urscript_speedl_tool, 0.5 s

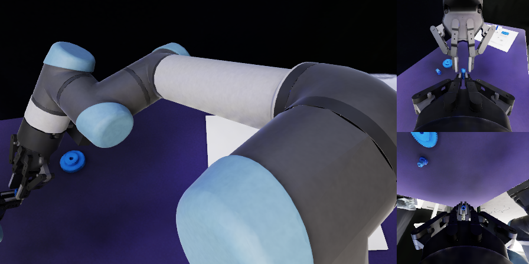R -350 644 344, -48 77 -43, 66 -1 -75, 24. L -372 666 325, 58 64 50, 66 0 -75, 7. Camera 803, 0 81 59, 100 0 0

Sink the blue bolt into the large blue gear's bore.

speedl(in_tool([0.000, -0.001, 0.001, 0.01, 0.00, -0.01]), a=5) # right
rq_move(215) # right
speedl(in_tool([0.000, -0.001, -0.001, 0.00, 0.00, 0.00]), a=5) # left
rq_move(255) # left
